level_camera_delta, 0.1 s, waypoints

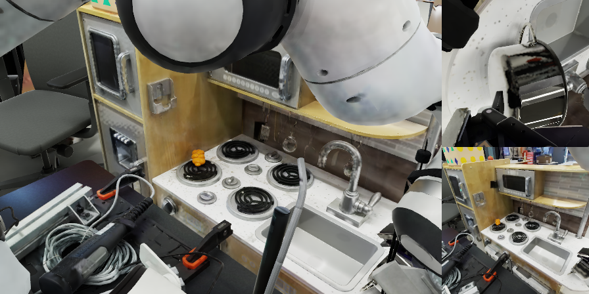R 328 544 508, -1 72 69, -59 -56 58, 89. Camera 650, 0 51 86, 100 0 0

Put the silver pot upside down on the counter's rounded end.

R511507502501502496500
